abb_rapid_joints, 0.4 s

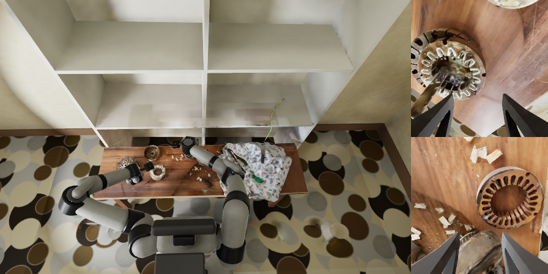R joints -45 4 -57 -71 -33 59 -75, 511 -6 87, -1 0 -100, 99 -16 -1, 43. L joints 41 131 42 -138 72 52 3, 376 316 106, 30 22 -93, -83 -42 -37, 49. Camera -121 -45 1342, 51 -3 -86, -4 -100 1
T_ROB_R: MoveAbsJ [-44.7,3.9,-56.9,-70.8,-32.6,59.4,-75.4], vmax, fine, tool0;
T_ROB_R: g_MoveTo 42.8;
T_ROB_L: MoveAbsJ [40.9,131.1,41.9,-138.2,72.0,52.2,3.1], vmax, fine, tool0;
T_ROB_L: g_MoveTo 49.0;

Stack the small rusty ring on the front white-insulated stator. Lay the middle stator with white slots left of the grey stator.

T_ROB_R: MoveAbsJ [-44.0,1.4,-56.0,-67.4,-33.6,57.9,-74.7], vmax, fine, tool0;
T_ROB_R: g_MoveTo 43.6;
T_ROB_L: MoveAbsJ [41.0,130.7,41.5,-137.9,71.8,52.3,3.3], vmax, fine, tool0;
T_ROB_L: g_MoveTo 50.3;
